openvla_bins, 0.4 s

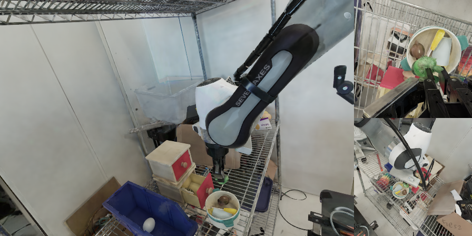R 155 207 605, 20 89 41, -29 45 -84, 15. Camera 615, -25 -90 -36

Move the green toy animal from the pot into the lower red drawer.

106 124 158 141 135 150 0
